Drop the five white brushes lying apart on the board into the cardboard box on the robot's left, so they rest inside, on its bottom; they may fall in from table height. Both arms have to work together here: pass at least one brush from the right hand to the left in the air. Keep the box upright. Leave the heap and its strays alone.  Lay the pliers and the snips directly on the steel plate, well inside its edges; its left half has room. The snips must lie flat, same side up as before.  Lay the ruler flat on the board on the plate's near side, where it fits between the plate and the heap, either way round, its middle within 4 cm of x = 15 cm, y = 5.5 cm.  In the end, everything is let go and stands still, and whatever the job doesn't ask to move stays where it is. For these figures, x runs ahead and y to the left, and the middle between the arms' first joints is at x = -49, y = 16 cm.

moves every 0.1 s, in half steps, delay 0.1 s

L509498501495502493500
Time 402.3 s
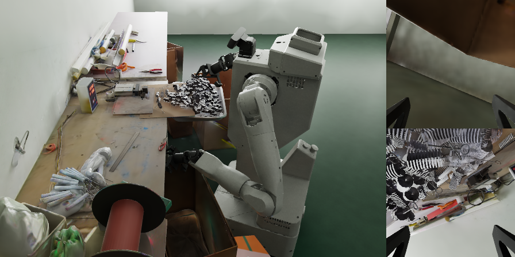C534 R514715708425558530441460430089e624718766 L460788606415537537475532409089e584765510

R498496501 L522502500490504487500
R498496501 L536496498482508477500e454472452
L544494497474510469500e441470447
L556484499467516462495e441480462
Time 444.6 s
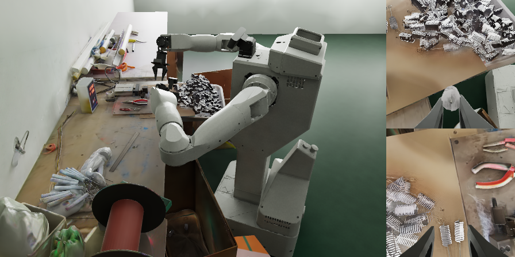C534 R453722710489588454401496516036e562690764 L480722643525566571594503465017e488692499

R482546544548498491500 L548568407482520510500e556504447
R487544525544498491500 L545578414482520508500e551508455
R492544512539496490500 L550592417481520506500
R494532502529496492500e467472483 L544586428483516505500
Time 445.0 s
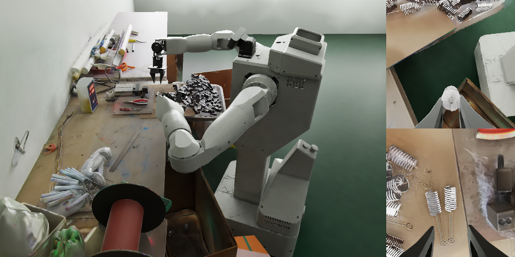C534 R450733720496599485401498514036e556685761 L488736626530576558587504451017e497692489

R495524498521498493500e472478485 L535566442486514504500
R496508500514500496500 L520540466493510503500
R494500500508500499500 L511524480497504503500
L507512491
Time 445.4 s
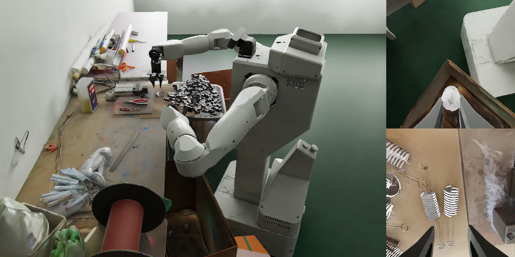C534 R450738719500600498401500512036e551683758 L495749616533582548582500443017e502692485

L502504495
hold
hold
hold
R500512500500500500494 L500500500500500500521
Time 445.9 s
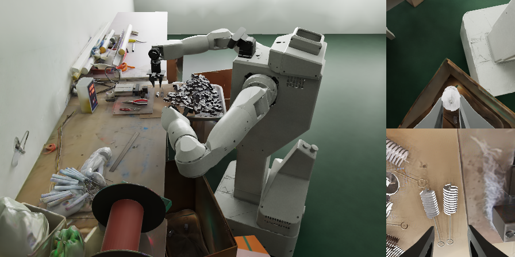C534 R450738720500600499401501512036e551682758 L495750615532582548582501443017e503692484

R499524498500500500494 L500500500500500500521
R499540498500500500493 L493482509502498499514
R498554496 L486466519506494498500
R503556497 L476436536512488497500
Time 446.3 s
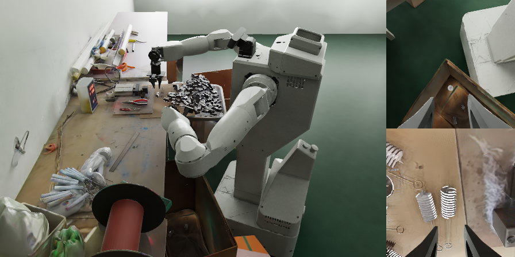C534 R449742720500600499401500513027e551684758 L495749616533581548582500443036e503692485

R503546497 L462412548516482498500
R501532497 L453398559517480495500
R497524499e498526496 L450394568519480494500
R497516499e498524496 L446400579519478494500
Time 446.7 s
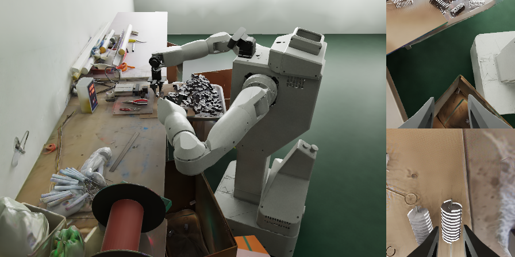C534 R449750720500600500401500513026e550688758 L488731625529573561589502455036e500690487

R501518497 L444406584521478493500
R507514497501500497485 L441420592520478492500e444524558
R507506497500500500485 L437428598520478492500e440532568
R504502498501498502493 L438450601520480490500
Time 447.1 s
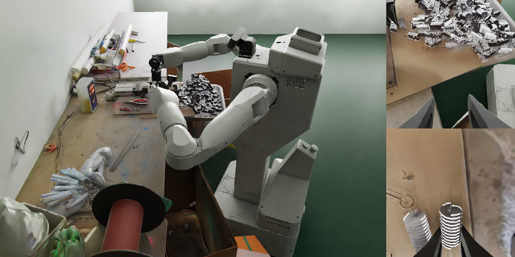C534 R450751720501600499401501513018e551690757 L475711641519561577596505472036e491691495

R502504499500498500495 L447472598515484489500
R501484502500500500495 L459478578512488493500
R500464500500500500495 L467478561511492495500
R499428498492500501505 L481488538507494497500
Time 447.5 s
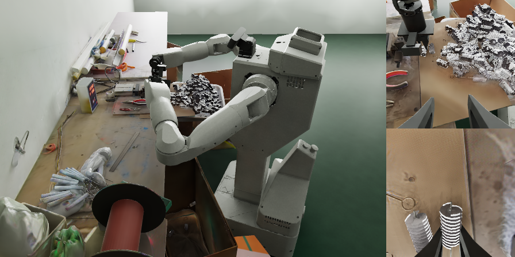C534 R450751719501600500401501513017e551690758 L464705658513552584599502484036e481697508

R497396499484500504500 L488494524
R498378494466500507500 L496498510
R500378494456502508500 L498498505
R512412471450502505500 L502498504
